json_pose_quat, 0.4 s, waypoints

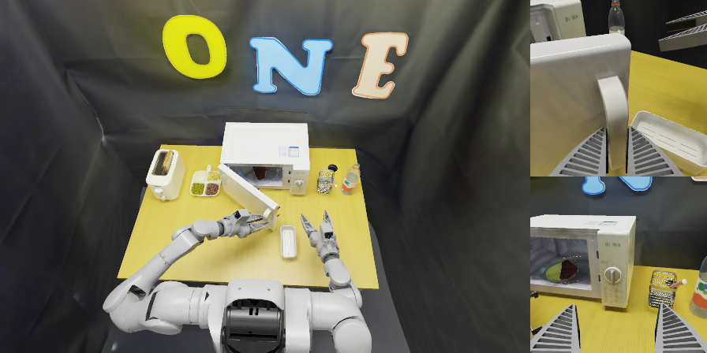R 434 -214 209, 92 16 -37, 17 -98 0, 94. L 423 2 156, 42 -70 -57, -86 -51 0, 23. Camera -111 -39 1319, 55 3 -83, 4 -100 -2
{"right": {"position": [0.434, -0.214, 0.209], "rotation": [0.048, -0.824, -0.073, -0.560], "gripper": 0.094}, "left": {"position": [0.423, 0.002, 0.156], "rotation": [0.228, 0.771, -0.437, 0.403], "gripper": 0.023}}

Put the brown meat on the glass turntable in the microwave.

{"right": {"gripper": 0.096}, "left": {"position": [0.468, -0.040, 0.158], "rotation": [0.189, 0.809, -0.362, 0.422], "gripper": 0.000}}
